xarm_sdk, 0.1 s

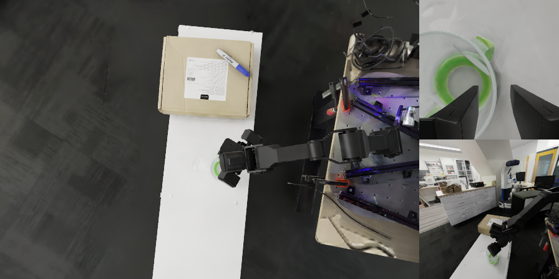R 445 122 75, 36 1 -93, -34 -93 -15, 23. Camera 508 179 1530, 1 -7 -100, -98 -17 0
arm.set_servo_cartesian([445.3, 122.3, 74.7, -171.1, -19.3, -23.3])
arm.set_gripper_position(231)

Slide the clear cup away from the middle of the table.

arm.set_servo_cartesian([446.8, 122.6, 70.7, -171.2, -19.3, -23.4])
arm.set_gripper_position(232)
